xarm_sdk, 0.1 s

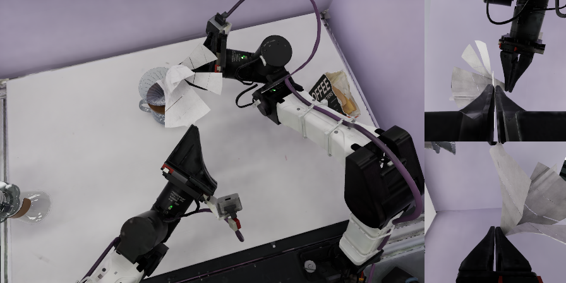R 441 -8 330, 30 94 17, -5 -16 99, 0. L 312 -16 321, 61 -73 30, 32 -12 -94, 0. Camera 138 -3 781, 31 -8 -95, -25 -97 0
right.set_servo_cartesian([441.3, -8.3, 330.3, 80.4, -0.1, 162.2])
right.set_gripper_position(0)
left.set_servo_cartesian([312.4, -16.2, 321.1, -72.3, 9.5, -137.0])
left.set_gripper_position(3)

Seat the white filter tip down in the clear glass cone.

right.set_servo_cartesian([437.3, -7.4, 344.0, 80.5, -0.2, 161.0])
left.set_servo_cartesian([312.4, -16.2, 320.8, -72.4, 9.4, -137.0])
left.set_gripper_position(0)
